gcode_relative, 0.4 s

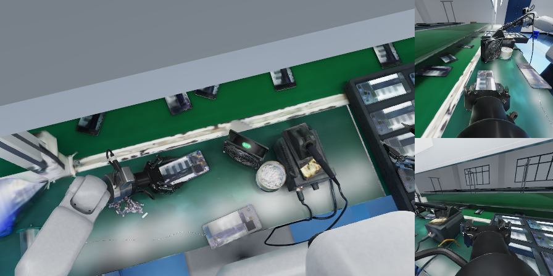R 296 -437 136, 88 39 -26, 39 -92 -5, 88. L 375 156 11, 14 -80 -59, -98 -18 0, 75. Camera 135 136 1042, 29 -8 -95, -26 -97 0

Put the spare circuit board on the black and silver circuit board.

T2 G91 G1 X-44.1 Y-22.6 Z27.3 A0.4 B0.1 C-0.6 S33.8
